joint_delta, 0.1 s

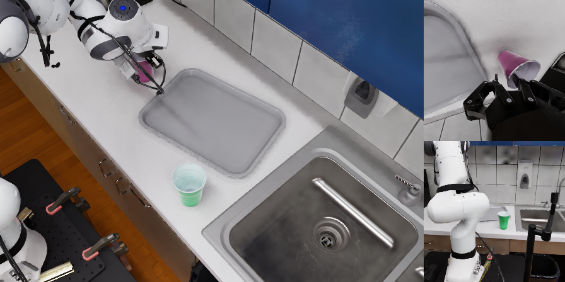R joints 32 27 -9 -117 40 164 -12, 640 248 101, 32 26 -91, 1 96 28, 45. Camera 104 -623 1063, 39 43 -81, 74 -68 0

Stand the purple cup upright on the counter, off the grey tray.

R508472487481486486512501
